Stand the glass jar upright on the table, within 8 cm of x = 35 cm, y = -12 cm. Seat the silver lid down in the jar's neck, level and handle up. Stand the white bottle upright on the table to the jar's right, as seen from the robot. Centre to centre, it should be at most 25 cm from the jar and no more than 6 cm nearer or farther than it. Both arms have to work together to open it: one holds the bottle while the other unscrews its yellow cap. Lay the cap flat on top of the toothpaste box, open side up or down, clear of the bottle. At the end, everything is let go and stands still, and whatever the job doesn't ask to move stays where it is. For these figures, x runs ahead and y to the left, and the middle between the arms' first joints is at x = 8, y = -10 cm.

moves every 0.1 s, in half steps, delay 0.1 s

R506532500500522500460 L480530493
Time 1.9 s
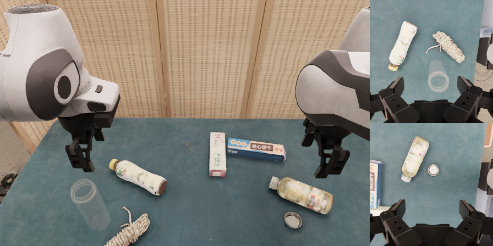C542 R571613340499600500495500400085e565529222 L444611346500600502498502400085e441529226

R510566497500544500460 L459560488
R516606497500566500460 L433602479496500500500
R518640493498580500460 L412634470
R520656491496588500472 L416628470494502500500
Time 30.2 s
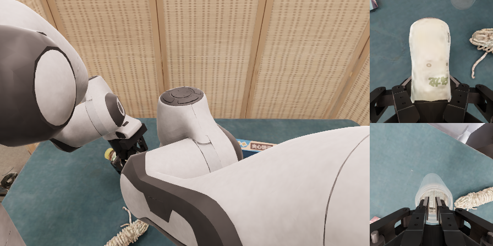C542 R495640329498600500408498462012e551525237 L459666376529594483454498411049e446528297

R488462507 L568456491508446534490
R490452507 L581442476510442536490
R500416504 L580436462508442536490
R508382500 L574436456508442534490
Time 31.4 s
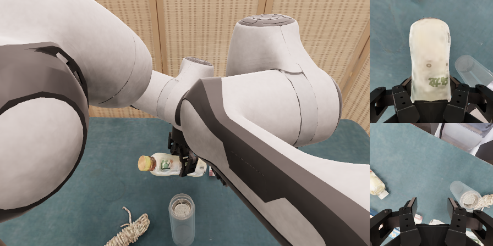C542 R533609328502600500407502463064e557535212 L496649361478594474559492420049e458527290

R555472481502494504507 L596506449460426534490
R525486487500494504500 L599508443455424530490
R507494490500494502500 L601506439453424528490
R503496490498494502500 L603500435453422526490
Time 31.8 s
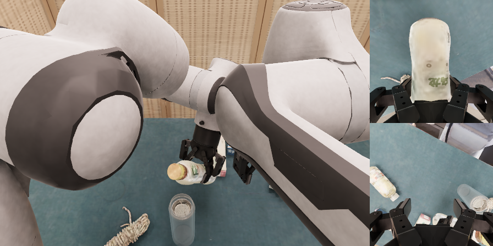C542 R537607327501600501407502463068e557538209 L508650353477584451584492447049e465533299

R502496492498494502500 L601496431451424523490
R502494492498494502500 L598490425449424519490
R502494494500494502500 L594486419447424513490
R502494494 L590482415446422507490
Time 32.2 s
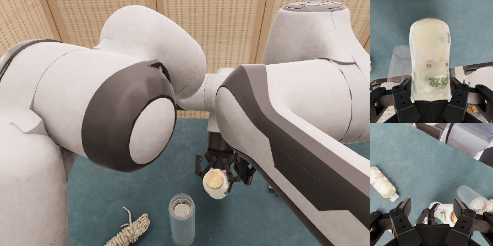C542 R538607327501600500408501461068e557538208 L522652342492568427599496486049e470540308

R500494496 L580482414446422499490
R500496496 L569482410446422495490
L557494409449426491490
L550508411453430490490
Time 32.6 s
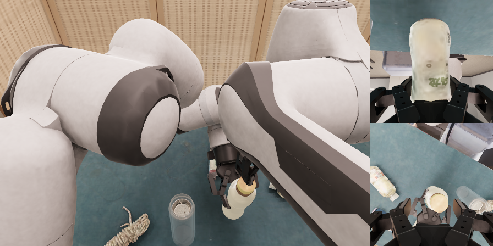C542 R538606326501600501408501460068e557538208 L535652331523547415597498525049e471542311

R496522500 L533532434468450492490
R496544500 L520548453480468495490
R496568500 L515542475488482495490
R492588504 L515532489494488492490
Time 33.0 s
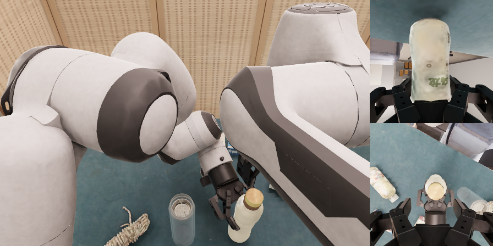C542 R540611326501600500408502460068e558539207 L537662322538538416590504543049e470544313

R486582505 L516518495495490488490
R482570505 L516510499495492488490
R480544505 L516510499497492488490
R478524507 L516518499497494488490
